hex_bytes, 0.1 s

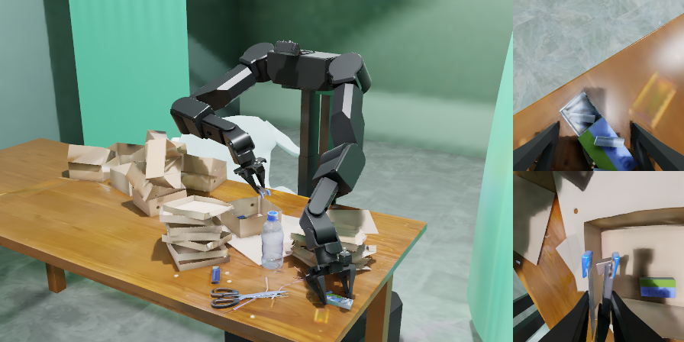R 11 712 1780, 39 92 -8, -86 33 -39, 21. L 209 824 1299, 22 82 -52, -91 -2 -42, 72. Camera 843, 0 34 94, 100 0 0

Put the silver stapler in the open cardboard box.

81482D8B78037F87DADCA80080080080080080043C
